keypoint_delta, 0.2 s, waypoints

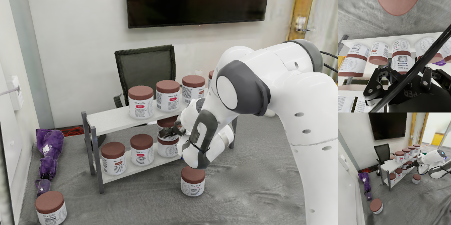R 23 657 1023, -26 70 66, -93 -1 -36, 86. Camera 843, 0 48 88, 100 0 0

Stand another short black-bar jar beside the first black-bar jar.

R486519529495497501504498504
